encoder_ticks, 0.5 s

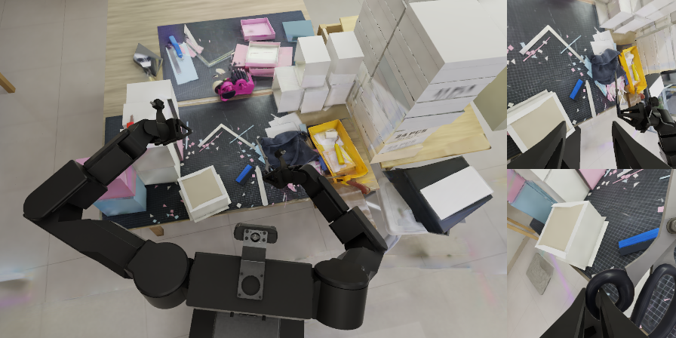R joints -34 27 46 -89 -76 9 58, 433 -17 185, 10 80 -59, 70 -48 -53, 13. L joints 79 -67 -71 108 127 38 -43, 474 277 390, 49 -50 -71, 2 -81 58, 45. Camera -84 -2 1266, 45 3 -89, 10 -99 2
1661,2350,2572,1030,1186,2156,2706,13,2944,1284,1235,3272,3493,2480,1562,45

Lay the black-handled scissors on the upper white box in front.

1699,2343,2522,1013,1085,2192,2667,0,2755,1326,1352,3267,3516,2343,1660,46
